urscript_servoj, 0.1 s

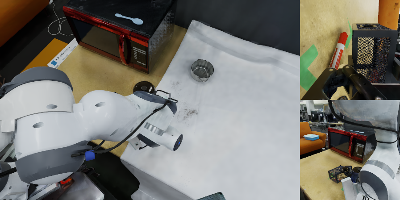R joints -37 61 7 -97 46 105 -69, 487 -61 81, -3 91 -41, 0 41 91, 61. Camera 286 -415 943, 34 29 -89, 65 -76 0
servoj([-0.6489, 1.0714, 0.1275, -1.6938, 0.7990, 1.8310, -1.1964])
rq_move(79)

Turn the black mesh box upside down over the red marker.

servoj([-0.6604, 1.0933, 0.1327, -1.6518, 0.7905, 1.7783, -1.1881])
rq_move(192)
